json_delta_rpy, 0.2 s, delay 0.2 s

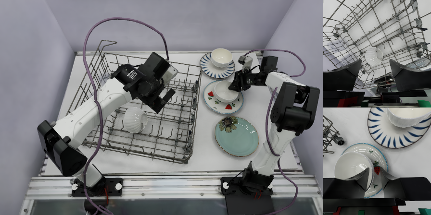R 480 -329 56, 54 55 -64, 58 -79 -19, 36. L 290 90 231, 48 -16 -86, -62 -76 -20, 88. Camera -111 44 856, 50 0 -87, -1 -100 0

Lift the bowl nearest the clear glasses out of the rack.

{"right": {"position": {"x": 0.1, "y": -0.4, "z": 18.3}, "rotation": {"roll": 0.0, "pitch": -0.2, "yaw": 0.1}, "grip": 0.40}, "left": {"position": {"x": 1.3, "y": 17.8, "z": -7.3}, "rotation": {"roll": -2.9, "pitch": 5.2, "yaw": 5.6}, "grip": 1.00}}
